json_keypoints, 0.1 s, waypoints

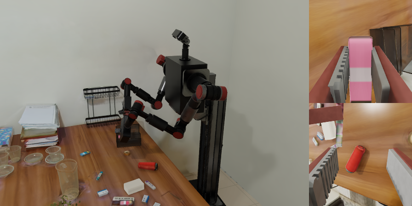R 407 -93 242, 16 62 -77, -1 -78 -62, 41. L 457 3 192, 15 -66 -74, -20 -75 63, 16. Base. Head -6 51. Camera 659 1541 978, -25 -91 -34, -96 26 0
{"right": {"points": [387.8, -167.3, 334.9, 407.1, -69.8, 261.1, 406.8, -117.1, 223.3]}, "left": {"points": [439.0, 81.9, 280.9, 453.8, -10.2, 203.5, 461.0, 16.9, 180.9]}, "base": [0.0, 0.0, 0.000], "head": [-0.104, 0.891]}

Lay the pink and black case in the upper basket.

{"right": {"points": [399.6, -135.9, 330.0, 420.4, -31.1, 267.5, 419.9, -74.2, 224.6]}, "left": {"points": [441.1, 88.4, 289.4, 467.8, -1.7, 214.1, 467.8, 12.4, 199.9]}, "base": [-0.1, -0.1, 0.001], "head": [-0.104, 0.888]}
